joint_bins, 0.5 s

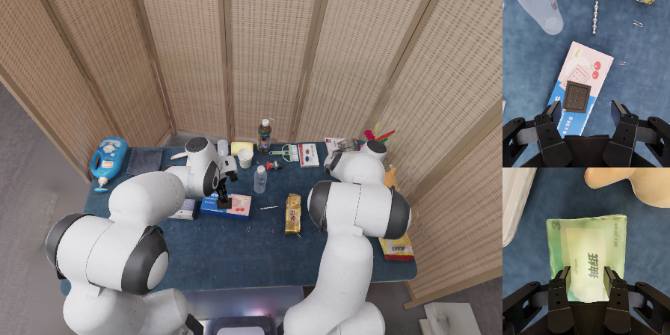R joints 4 26 -25 -121 19 144 -19, 540 -469 84, 1 -1 -100, -87 -49 -1, 40. L joints 25 1 -43 -139 -16 144 24, 477 65 180, 4 -20 -98, -97 -25 1, 60. Camera -89 -22 1199, 56 -2 -83, 0 -100 2

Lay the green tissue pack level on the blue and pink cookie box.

138 118 127 112 125 135 136 121 116 139 119 134 138 138 94 177
